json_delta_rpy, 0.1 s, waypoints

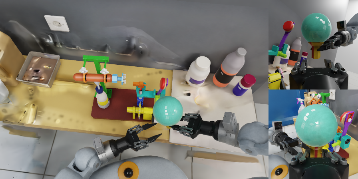R 317 -199 203, 52 72 -46, 78 -62 -9, 32. L 304 -147 169, 15 -98 13, -96 -11 25, 50. Camera 84 -4 991, 45 -10 -89, -23 -97 0

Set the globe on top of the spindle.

{"right": {"position": {"x": -0.1, "y": 0.1, "z": -0.1}, "rotation": {"roll": 0.1, "pitch": 0.0, "yaw": 0.1}, "grip": 0.00}, "left": {"position": {"x": 6.3, "y": -26.7, "z": 7.8}, "rotation": {"roll": -0.1, "pitch": 0.0, "yaw": 0.0}, "grip": 0.48}}
